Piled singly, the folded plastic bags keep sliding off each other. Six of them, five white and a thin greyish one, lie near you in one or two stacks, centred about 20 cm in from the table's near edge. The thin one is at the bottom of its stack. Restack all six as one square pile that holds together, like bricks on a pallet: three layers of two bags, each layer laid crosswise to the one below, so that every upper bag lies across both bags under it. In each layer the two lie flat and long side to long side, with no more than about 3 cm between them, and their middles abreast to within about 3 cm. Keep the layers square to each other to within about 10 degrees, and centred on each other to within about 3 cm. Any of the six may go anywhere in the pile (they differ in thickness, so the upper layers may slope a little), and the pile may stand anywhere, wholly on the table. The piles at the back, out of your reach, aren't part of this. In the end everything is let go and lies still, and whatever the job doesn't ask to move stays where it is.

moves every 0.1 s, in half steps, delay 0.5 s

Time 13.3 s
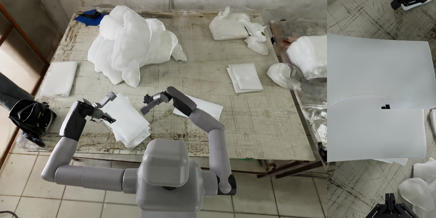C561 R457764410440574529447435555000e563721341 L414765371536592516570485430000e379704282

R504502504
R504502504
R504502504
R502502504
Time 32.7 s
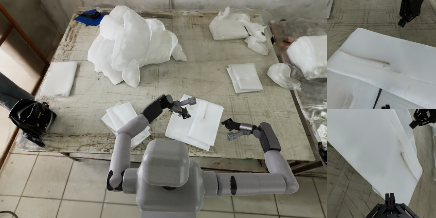C561 R595785382440563550476427563000e631715277 L539789395563577501503499400000e439735337

R347496518500494496500 L359494475500478522500
R343490523502494498500 L359496473500478522500
R343490521500496498500 L357498473500478522500
R345490521498496496500e413582578 L355500473500478522500
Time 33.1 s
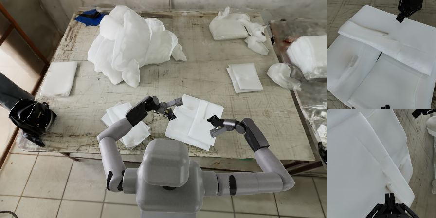C561 R567784386443566549472428564000e628723281 L512785390553584508514501401000e417733329

R343490521500494496500e401572582 L355502475500478522500
R341492523500496498500 L355502475500478522500
R345496521498496496500 L355500475500478522500
R347496520498496496500 L355500473500480520500
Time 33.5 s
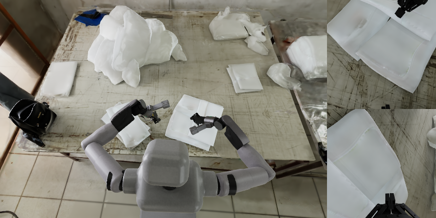C561 R538784390445569547468431564000e618739293 L483784384538591515529504404000e400727318

R347496520500496496500 L355502471500482518500
R349500518 L355506471500484516500e466462421
R349502518498496496500 L355508471499484514500e473460422
R359508519 L365514471499488510500
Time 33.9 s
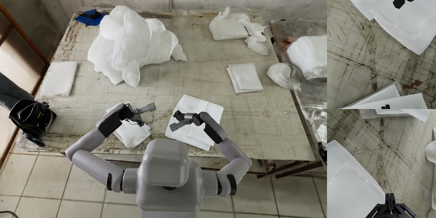C561 R508784395447572545463433564000e599749308 L455784379521596519542509410000e388720305

R369510518 L371516474499490508500
R405522513 L404520481499492506500
R436526508 L432526484499492506500
R474520504 L467520489
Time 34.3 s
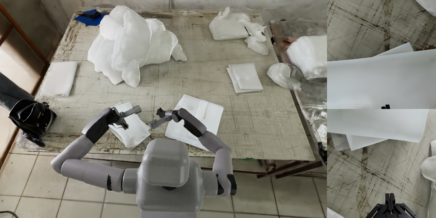C561 R478784399448574543460434564000e576751321 L427785373509597521549514414000e382711291

R492508501 L483510494
R502504502 L494502499
R502502502 L494502501
R502502502 L494502501
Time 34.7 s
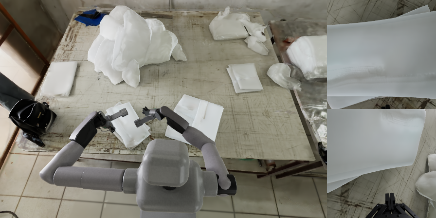C561 R458787402448574543460434564000e559748327 L409789370504598521553516416000e379705282

R504502502 L494502499
R502502500
hold
hold
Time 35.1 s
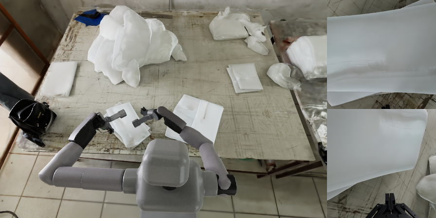C561 R456788402448574543460435564000e556748327 L408790369503598521553516417000e379704281

hold
R498522498500498498500 L500520502
R492544499 L502542502
R481548490 L517546506
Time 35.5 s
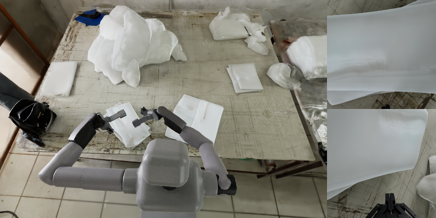C561 R456788402448574543460435564000e555748327 L407790369503598521553516417000e379705282

R472540481 L525538512
R470520479e488494503 L530520517
R474508480e491490509 L528508515
R495486494 L521488514
R503474492498502500500 L527472514500506496500
R538470494498512502500 L553470529502516496500
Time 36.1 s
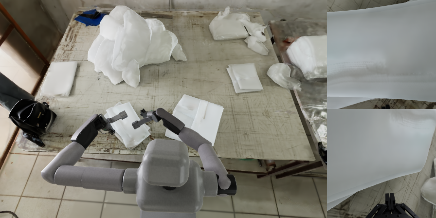C561 R454796401448574543458435563000e554748326 L409797371503598521554516417000e380708284

R570474497500520504500 L579472545504524498500
R600486497500526502500 L607480552502532498500
R614490495500528502500e586516478 L618484559502536496500
R620492497500530502500e586514474 L628488562502538496500
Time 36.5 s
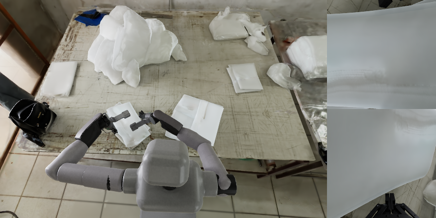C561 R453796400450575543459436565000e556748326 L412797372502598519554515417000e381712289

R620492495500530502500 L631488564502538496500
R616496495500532502500 L632490562502538496500
R614496495500532502500 L632492562502538498500
R608498494498530502500 L632494560500536498500
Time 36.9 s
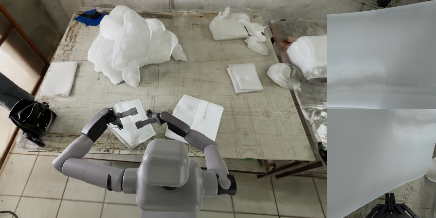C561 R474792401460575553473435571000e568751323 L428794382506598519537515408000e385717299

R606498494498530502500 L634492558500536498500
R604500494500530502500 L636492558500538498500
R600500497500528502500e534516455 L636494554500536498500
R598500497500528502500e526518455 L637494551500536498500e609478572
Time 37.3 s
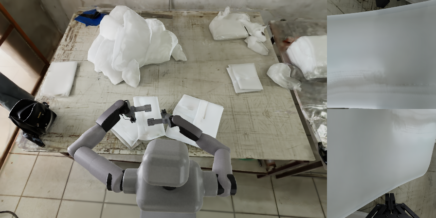C561 R497791402472574561489435575000e582753318 L448793393510598517516516403000e395721315

R594504495498530504500 L637496549500536498500e621472565
R580506497498526502500 L623496547500532498500
R568504500500522502500 L614498538500528496500
R544504500502514502500e497518472 L586502522500520496500
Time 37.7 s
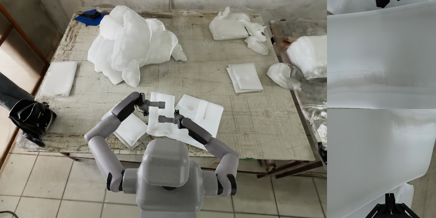C561 R524791403490574566509434575000e593754310 L474793407514598514489516402000e415722333

R524508498500508502500e488522475 L563504510500514498500
R497508494 L536502501500508498500e535488507
R490502497 L526496496e514488505
R486498499 L520494494
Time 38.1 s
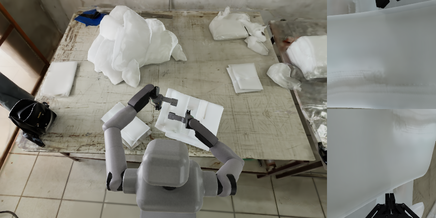C561 R543792403503575567525435572000e597756303 L496794417517598511468516406000e435719343

R488498499 L520494494
R488498499 L521496492
R488498497 L521496492
R488498497 L521496492
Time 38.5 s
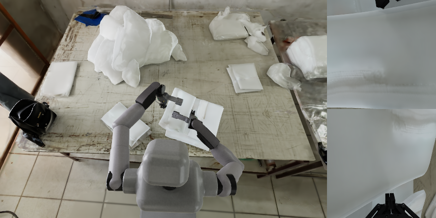C561 R548793402506574566529435570000e597757300 L501795419517598510464516408000e445718345

R488498499 L521496492
R488498499 L521494492
R488498499 L521496492
R488498499 L521496492
R488498499 L521496492
R488498499 L521496492
R488510499 L521508492
R488522497 L521520492
R487526495 L519522488
R486520495e476524482 L519518488
R486512497e474524482 L519512490
R483512494 L519508490e512492503
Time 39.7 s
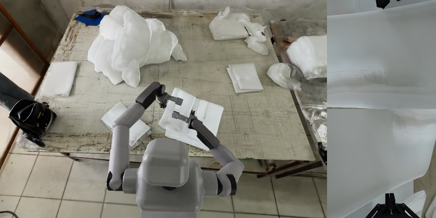C561 R548793403506574567529435570000e596758300 L501795419517598510464516408000e445717345

R499504492 L510500497e506486503
R511498489 L496494502
R513480491 L490486503500502500540
R512464495e502500498 L484478505500500500540
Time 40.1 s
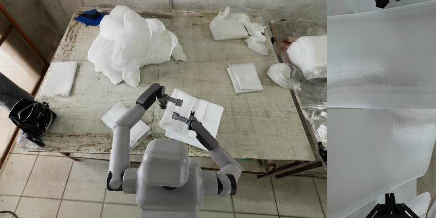C561 R548798402506574567528435570000e594761297 L501800419517598510464516408000e446719345

R506450501e501496508 L492484503500500500540
R500448500 L500492502500500500524
R502462502 L521496492500500500512
R500482504 L539496486
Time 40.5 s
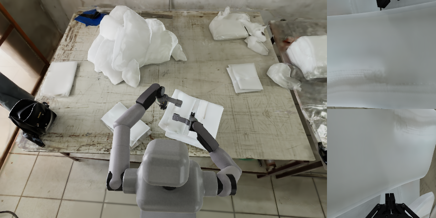C561 R549797400505575566528436571000e594761295 L500800419519598510463516409009e446717345

R500492500 L554496479e520488504
R500490500 L558498476e524488504
R500486502 L543498482
R500486502 L537498486
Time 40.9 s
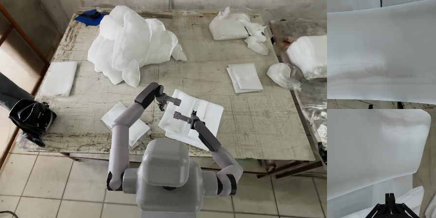C561 R550788400505575566528435571000e595760296 L500798419518598510464516408051e445716345

R500488502 L506492499
R500492500 L479486510
R478494502502496498500 L458468502498496498460
R454492504504492498500 L455452488498492496460
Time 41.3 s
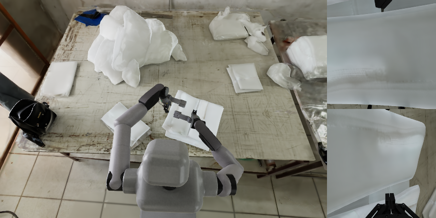C561 R550787400505575566528435571000e596759298 L509798415518598510463516408052e448715346

R420494507506482495500 L427452471495484492460
R400496509505474493500 L399458455493476491478e364470469
R382496509509460491500 L377470447493466487494e352478448
R379494511513452491500 L370476446493462485500
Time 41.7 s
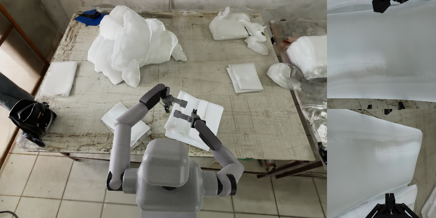C561 R549785400505574567527435571000e595759299 L507795415518598509464515408040e443713345

R376500510513446489500 L368484442488456483500
R378500509515444487500 L370488444488452481500
R378498509515440485500 L370492444486450479500
R378498509515438485500 L368494444486448479500
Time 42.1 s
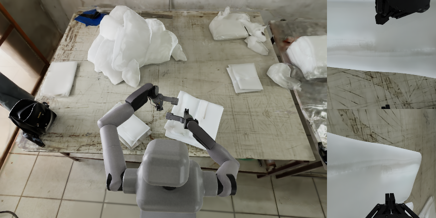C561 R530784402495571571510430571000e590759304 L488787408524597508482513403000e422710339

R383498513517440484500 L368496444488448481500
R383500513517440484500 L368498444486448481500
R379504513515442487500 L366504442486450481500e451496388
R381506513515448487500 L364506444488454483500e462490395
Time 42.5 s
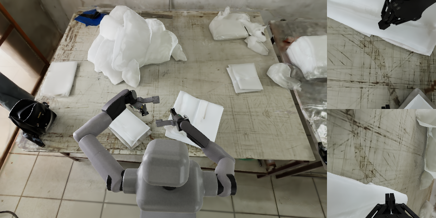C561 R504784404471565570474424560000e585758309 L462785396534593509517503402000e398709321

R383516513513454489500e422474545 L366516442489460485500
R383522513511460491500 L366522444491462489500
R400536509505472493500 L379538449491470493500
R418542508505480493500 L391554452493480495500
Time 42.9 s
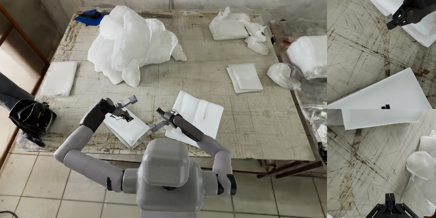C561 R483785405451562561448423536000e579754317 L439784387543589514547491412000e385709302

R450544505504488496500 L435556468495488494500
R474542500502492498500 L462556481496492498500
R492526501 L491532493
R498508500 L500512496
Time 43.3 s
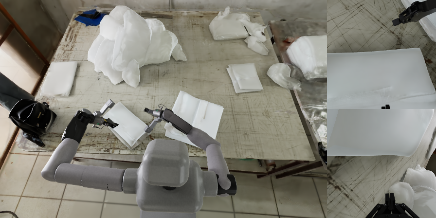C561 R457790408437561548434425509000e564748326 L410789375547585522570479431000e380705285

hold
hold
hold
R492518499 L501520506
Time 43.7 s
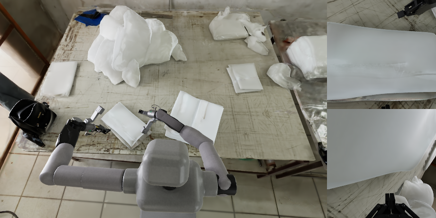C561 R451798408436562545432427503000e555746328 L401798370548585522573476436000e379705283

R488538497 L501540510
R485544485 L509544513
R480538476 L518536518
R477522474 L522518522
R480510476 L520506520
R491484485 L511482513
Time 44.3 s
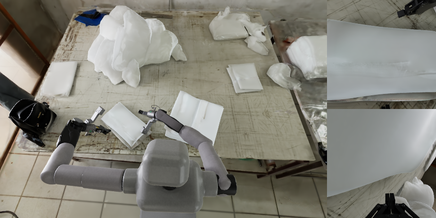C561 R449799409435561545432427502000e554746328 L401800371548585523573476436000e380706284

R493466489e517488512 L509460509
R516436495e544482520 L535432507502498498500
R538418498500494502500 L561414506
R573420503500492502500 L601416505504498498500
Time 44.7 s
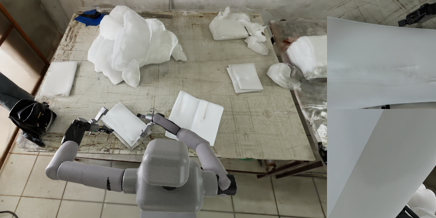C561 R446805405436562546432427503000e552747327 L404807375548585522573475437000e380709288

R597432503502490502500 L625428504504496498500
R613452503502490502500 L646448496504498496500
R615466503500488502500 L648460498504496498500
R613476501500488502500 L648470494502496498500
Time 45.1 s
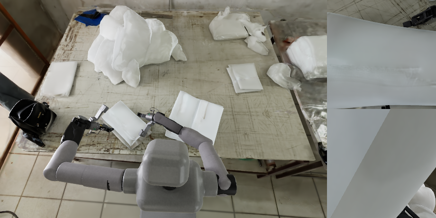C561 R451796404436563544431427504000e559746328 L408797375546586522575475439000e380707286

R613482503500490502500 L648476496504498496500
R611488502500490502500e571492469 L644482495504498496500e514548543
R608490500500490502500e563494468 L642486493502498496500e521562552
R610496500498492502500 L648490492502498496500
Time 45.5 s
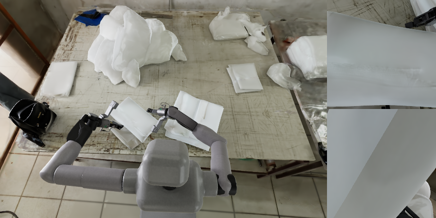C561 R470787406434563541431427499000e576743328 L428788375544586526579476444000e380705284

R614500499498490502500 L650492492502496496500
R617500501498490502500 L654488496503496494500
R617498501498490502500 L654490496504496496500
R617498501498490502500 L654488494502496496500e590582584
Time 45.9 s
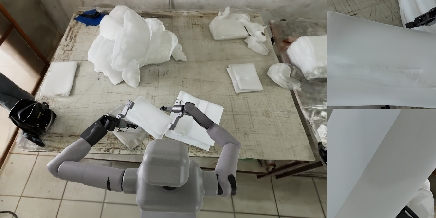C561 R497784408431562536431427493000e594739323 L458785375542586529583477450000e383713293

R617498501498490502500 L654486494501496494500e604580579
R613498501498490502500 L650488498501492494500
R608498500498490502500 L644490498502492496500
R600498499498492500500 L634490497502494496500
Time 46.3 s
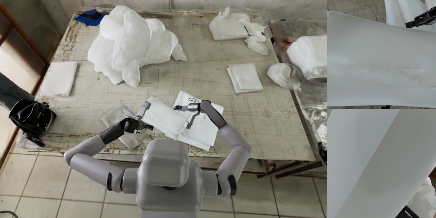C561 R522784409428562532432427489000e604735318 L485786373539586532586477455000e393727308

R592498499496492502500 L624490498502496496500
R576498499496492502500 L605490502504496498500
R566500500496494500500 L593490505504494498500
R542500500 L567492508504494498500e557478533
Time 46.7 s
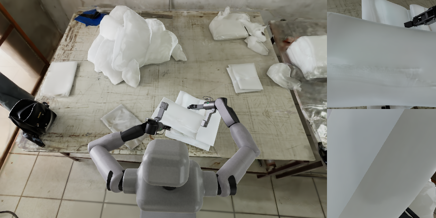C561 R547784410426562527433427484000e609729317 L513786372538586534589477460000e413740322

R526500500498496502500 L547492510e535468533
R504500500e491484515 L521490512
R494502499e495488509 L509490511
R489502495 L503492510
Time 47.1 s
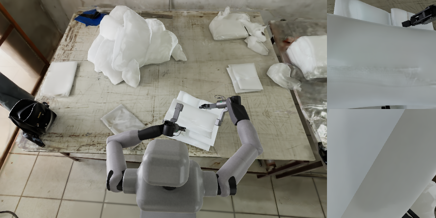C561 R564784410425562524434427482000e610724319 L532786371538586535589476463000e431744330

R487500495 L503492510
R487500495 L503492510
R487500495 L503492510
R489500495 L503492510
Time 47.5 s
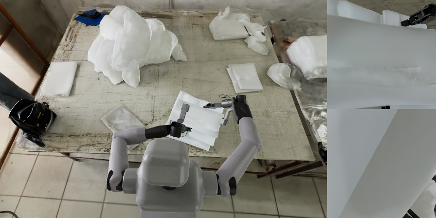C561 R570784411425562523434427481000e608720322 L540786370537586536590476464000e438741334

R489500495 L503492510
R487500495 L503492510
R487500495 L503492510
R489500495 L503492510
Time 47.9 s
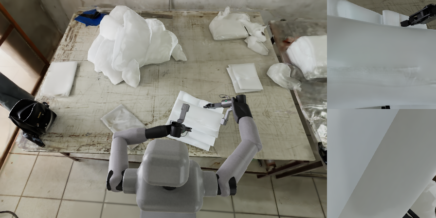C561 R570784411425562523434427481000e608720323 L540786370537586536590476464000e438741334

R489500495 L503492510
R487500495 L503492510
R487512495 L503502510
R487524495 L503514510
R487528493 L503520510
R487524493 L501516510e497484510
R487516493 L501508510e495476514
R487514493 L497500512
R492508501 L496494504
R497502510e465494531 L493490495
R497482512e476484524 L516484478502498500540e513482513
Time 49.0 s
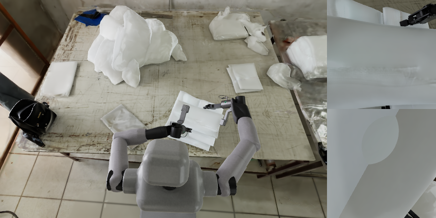C561 R570788411425562523434427481000e606721324 L540790370538585535590475464000e438741334

R505468512 L541484466502500502540e538480521
R505456508 L534488475504504502540
R502452504 L511496493502502500524
R502466502 L503500516502500500512e505474516
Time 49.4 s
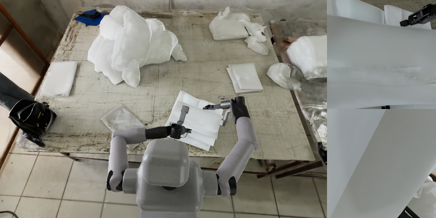C561 R569789412423561521436426481000e605721325 L539790370538585537590476464000e438739335

R500484502 L511498531e512466519
R500496500 L519496556
R500494502 L527496570
R502494502e496488504 L530494584
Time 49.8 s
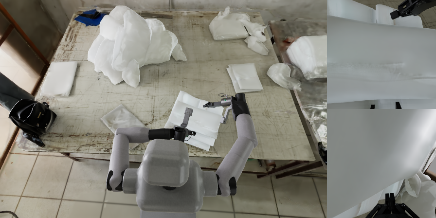C561 R570783413424562521435426481000e604718327 L545789365537585537590476464044e442736337

R500494500 L532494589
R504496500 L532494585
R502492500 L529494578
R502494500 L524492564
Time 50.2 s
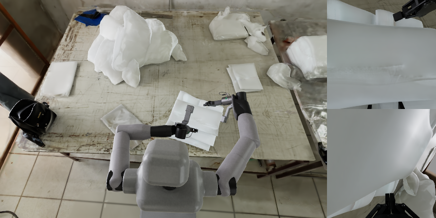C561 R570780413424562521435426481000e605716326 L548789374537585537590477463052e445732340

R502494500 L519492552
R500494500 L514494539
R500494500 L511496531
R500494500e498488504 L500490502
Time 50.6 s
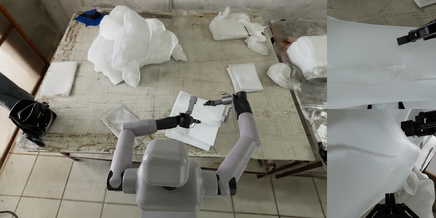C561 R570778414424561521435426481000e606714326 L555789390537585537590476464052e454728342

R500496502e497488506 L490484477
R506502499 L494488478
L499496492
hold
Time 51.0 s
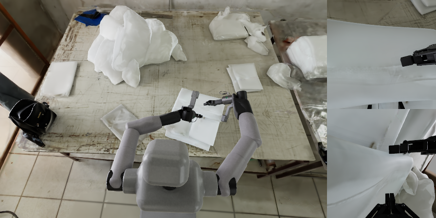C561 R570777413424562521435427481000e606713326 L557789398537585538590476464052e459726342

hold
hold
hold
hold
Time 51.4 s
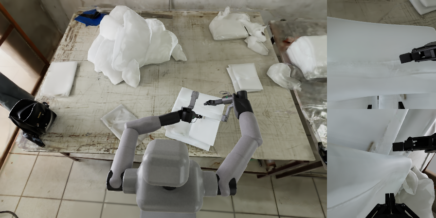C561 R570777413424562521435427481000e606712326 L556787395537585538590477464052e457726343

hold
R490498499 L488482505500500502460
R480494498 L475468508500500502460
R461492496496502500500 L437458518500504500460
R449492497 L403460519500506500478
R435494492494504503500 L372468524500504502494
R431496490492508503500 L363474517498506502500e385508477
R429498489492508503500e509498493 L355482516498508504500e384514465
